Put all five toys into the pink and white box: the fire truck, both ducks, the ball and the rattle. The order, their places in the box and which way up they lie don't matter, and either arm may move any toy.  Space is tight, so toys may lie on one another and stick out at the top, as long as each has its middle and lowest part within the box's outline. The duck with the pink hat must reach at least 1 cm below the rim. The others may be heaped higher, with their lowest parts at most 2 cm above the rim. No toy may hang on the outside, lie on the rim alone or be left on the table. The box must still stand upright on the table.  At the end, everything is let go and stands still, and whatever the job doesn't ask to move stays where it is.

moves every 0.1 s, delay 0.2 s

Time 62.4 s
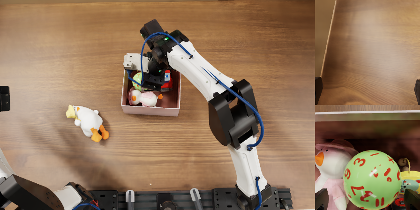C572 R490706337461592498507505600080 L377677314457577547590540517094

R511467504505509501500
R510483504502506499500
R510487504502505499500
R509487504502505499500
R508486505503504500500
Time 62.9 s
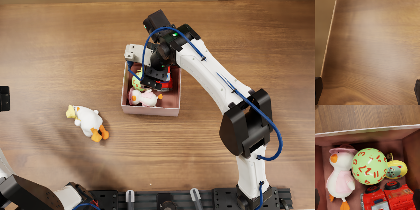C572 R491693337459591505515501599094 L377677314457577547590540517094

R507486505503504500500
R506487504503503501500
R504490502
R501495500
R500501499
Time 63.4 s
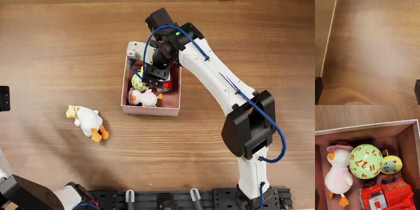C572 R493690338459591508518499598094 L377677314457577547590540517094

R500504499
R500504499
R500503500
R499502500
R499502500
